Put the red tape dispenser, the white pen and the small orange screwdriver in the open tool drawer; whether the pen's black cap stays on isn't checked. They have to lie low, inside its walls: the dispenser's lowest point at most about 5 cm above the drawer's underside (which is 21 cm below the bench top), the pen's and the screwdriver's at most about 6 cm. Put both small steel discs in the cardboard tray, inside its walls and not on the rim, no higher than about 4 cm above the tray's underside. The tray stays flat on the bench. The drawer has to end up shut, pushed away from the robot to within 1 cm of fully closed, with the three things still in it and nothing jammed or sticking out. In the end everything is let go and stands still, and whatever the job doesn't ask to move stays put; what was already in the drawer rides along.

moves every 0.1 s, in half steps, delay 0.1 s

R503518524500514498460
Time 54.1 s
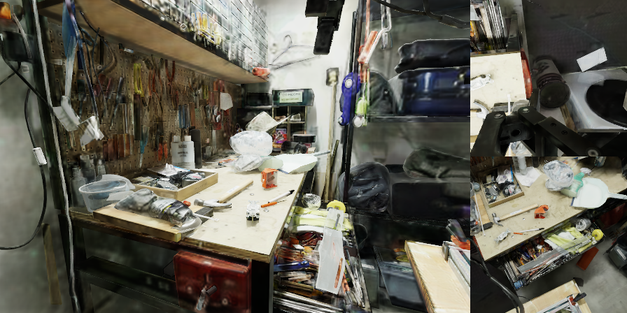C511 R526482322480597490460482410088e658426306

R504536548497528496460
R505538554499532496460
R504546569499538496460
R505550574499542496467
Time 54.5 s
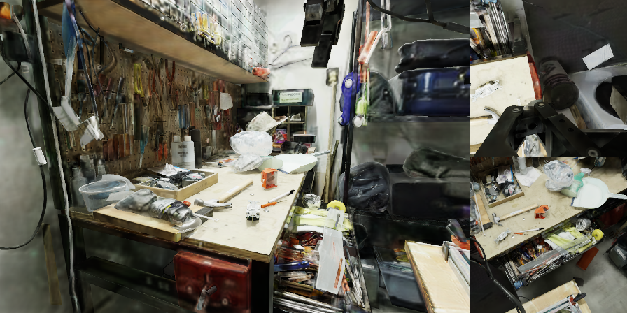C511 R527487328481598490449482416057e657426305

R506544566499538496477
R507548572501540496486
R506550576501542496500
R506542566501538496500
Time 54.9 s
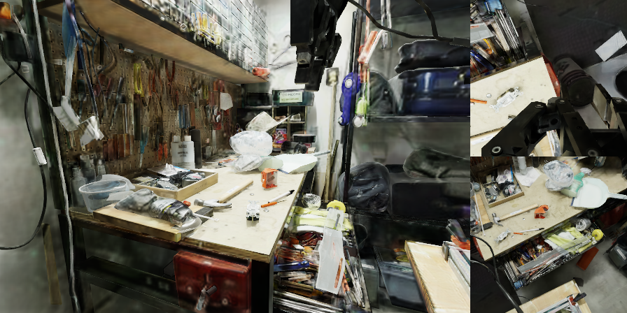C511 R528494337481598492433482428033e654425303

R506546570501540496500
R508548576501542496500
R506542566501538496500
R507546572501540496500
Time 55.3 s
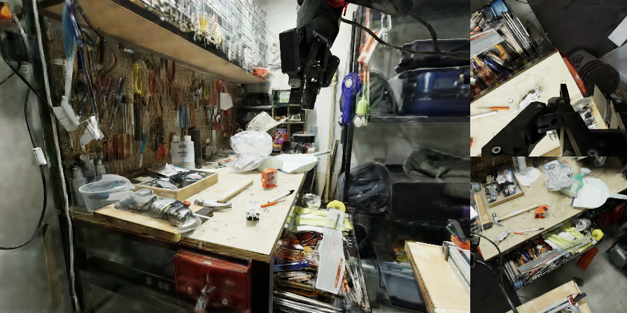C511 R529501347482598494421482442033e650424302

R508550576501542494500
R508544566503536493500
R506548570501540494500
R505550574501544494500
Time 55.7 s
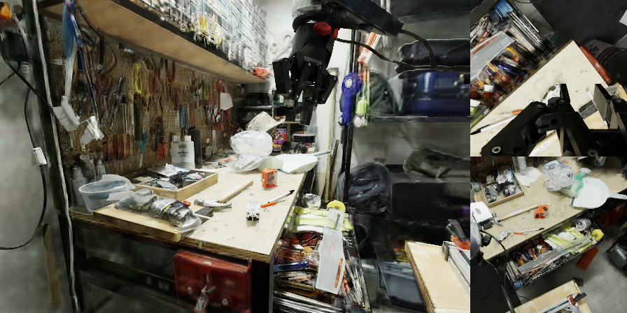C511 R530508356484599496411484458033e645422302

R505542564503538495500
R506548570503538493500
R507550572503542493500
R507544564503536493500
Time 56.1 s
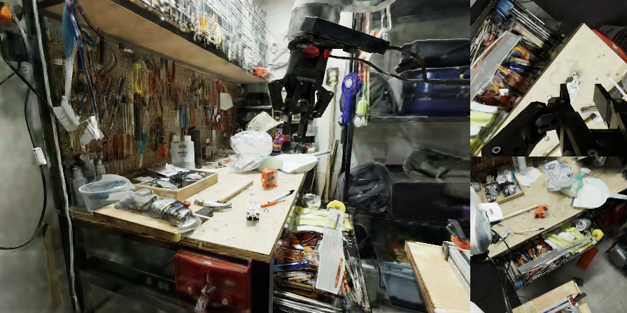C511 R531514365486599498404486476033e639420304

R506548568501538494500
R507550572500542492500
R505544564501538494500
R504546569500540492500
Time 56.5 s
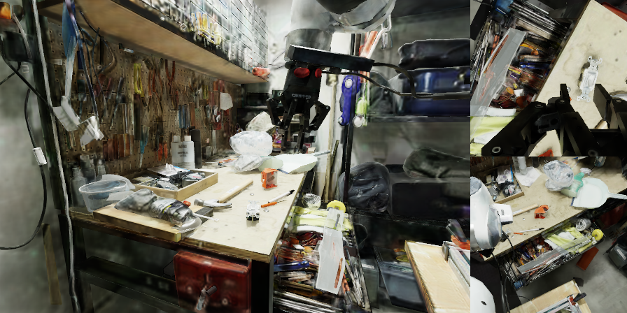C511 R532522375488599499401488495033e632419308

R501548575500542492500
R497538566501536494500
R497540572501538494500
R495544577501542494500
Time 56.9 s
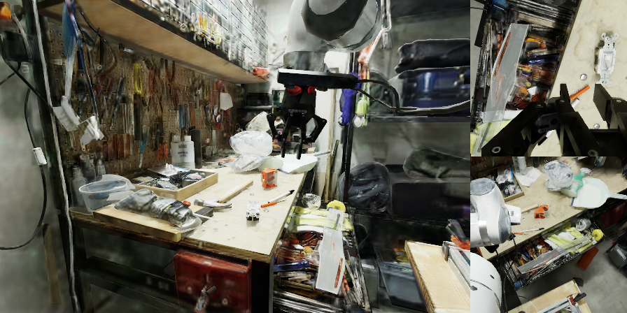C511 R534529383491600500401491513033e626418313

R496538568501536494500
R497542572498538492500
R495546577498542492500
R494538569499536494500
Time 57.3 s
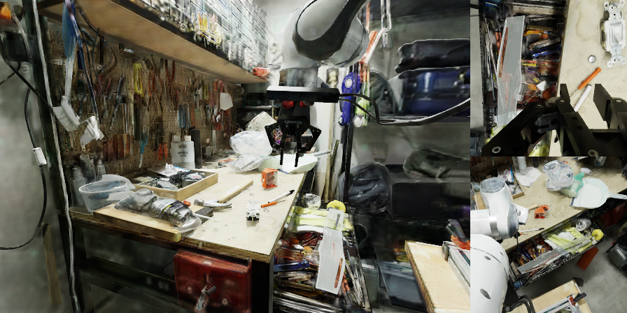C511 R535535393494600501406494532033e619418320

R495544575499538494500
R496548578499542494500
R496540568501536494500
R497544574499538494500
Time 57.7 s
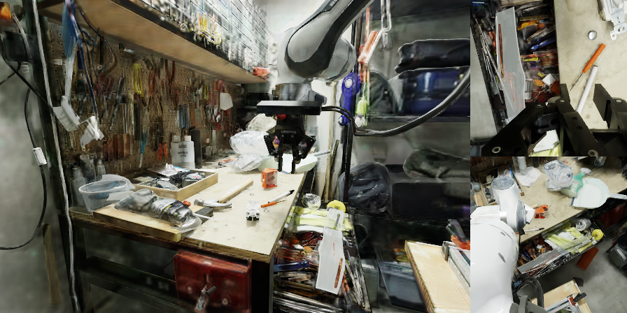C511 R536542402496600500413497549033e613419329

R495544575499540494500
R496540570499536494500
R498538568499526496500
R497534562501516496500
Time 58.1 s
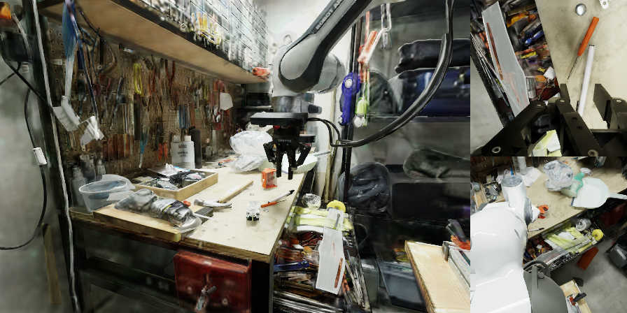C511 R536548410499600499422499563033e608421337

R497528556502510498500
R498522547502508498500
R498518541502506498500
R499514537502506498500
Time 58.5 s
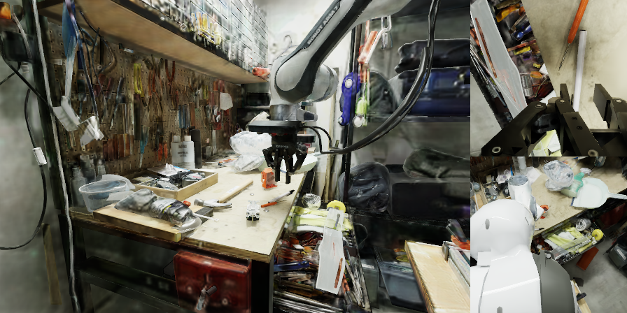C511 R536553416499600499425500566033e605423343

R499512533502506498500
R498510531504506499500
R498510531
R500510531
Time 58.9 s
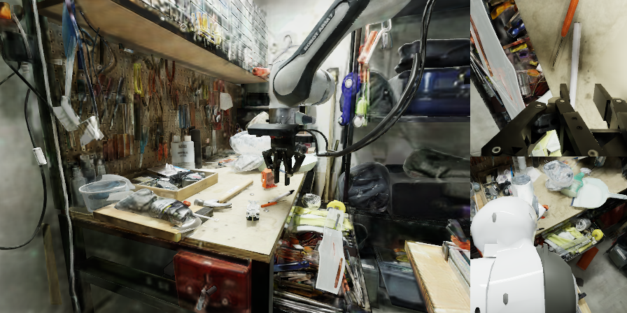C511 R536554418499600499426500567033e604424346

R501506526
R500504520
R500500518
R501498514
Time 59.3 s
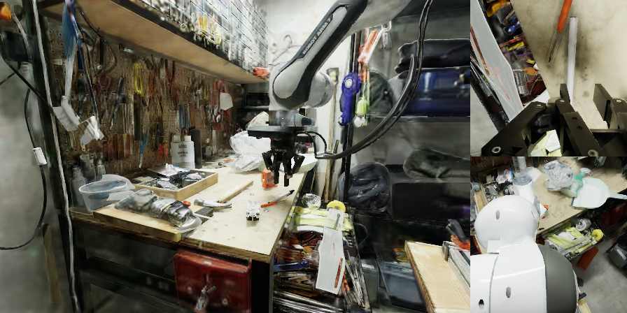C511 R536556420499600499426500567033e603424347

R501498514
R501498514
R500500512
R500500508
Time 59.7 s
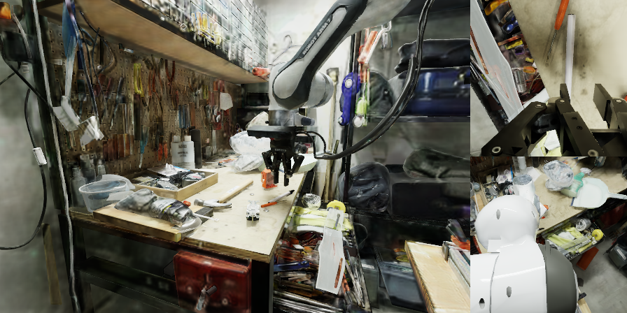C511 R536555421500600500426500568033e603425347

R501502504
hold
hold
hold
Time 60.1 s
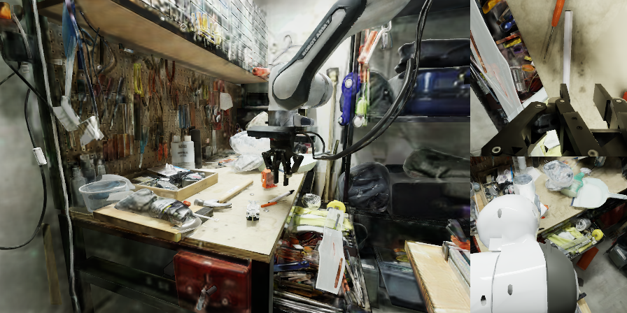C511 R536556422500600500427500568033e603425348

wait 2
R504502497
R509504492
R512508489
R516512487
R516510487
R514514487498498500500
R510516490
R509520492
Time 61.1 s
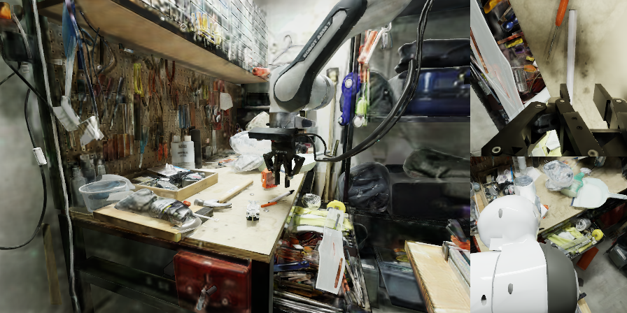C511 R537557421500600500427500568033e603425348

R509518492
R509520492
R509520492
R509520492
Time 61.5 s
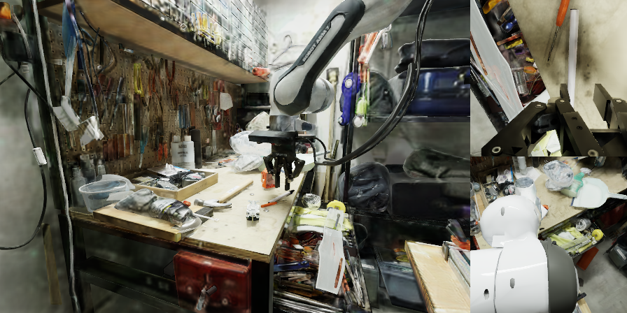C511 R537560421500600500427500568033e602426349

R509520492
R509520492
R509520492
R507518492
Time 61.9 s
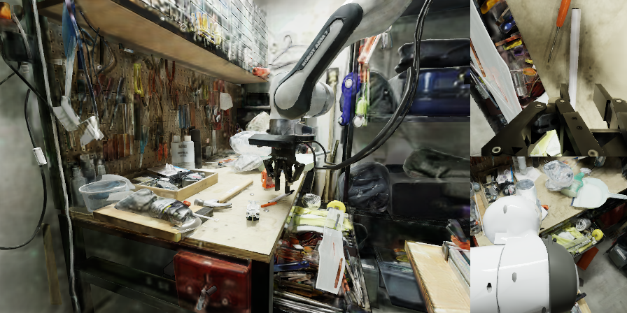C511 R537562421500600499427500568033e602426351

R506518491
R506518491
R508516490
R508516490
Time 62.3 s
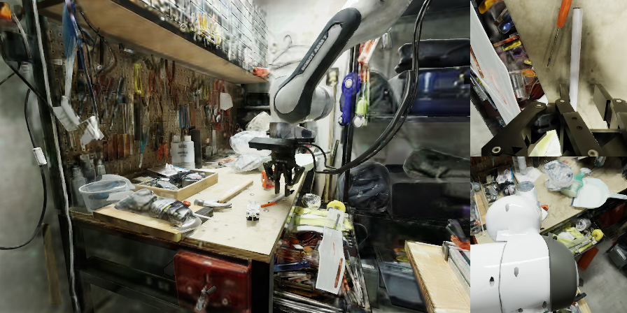C511 R537564421500600499427500568033e601427352

R509516492
R509516492
R508520490
R508524490
